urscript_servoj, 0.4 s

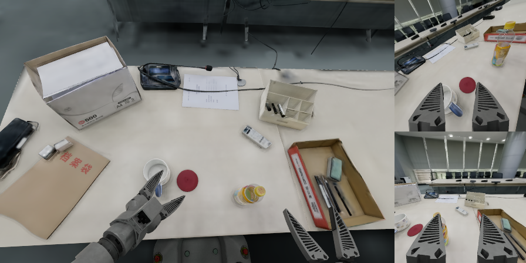R joints -127 3 8 -163 6 -17 5, 341 -263 260, 93 -1 -36, -2 -100 -1, 119. L joints 73 39 1 -143 -1 53 -35, 448 120 140, 59 -47 -66, -75 -63 -22, 103. Camera 365 63 760, 42 -7 -91, -6 -100 5
servoj([-2.2168, 0.0583, 0.1339, -2.8491, 0.1004, -0.3054, 0.0846]) # right
rq_move(1) # right
servoj([1.2813, 0.6788, 0.0168, -2.4912, -0.0156, 0.9221, -0.6097]) # left
rq_move(37) # left

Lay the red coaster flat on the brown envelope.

rq_move(2) # right
servoj([0.7566, 0.8313, 0.3785, -2.2747, -0.0289, 1.0685, -0.8497]) # left
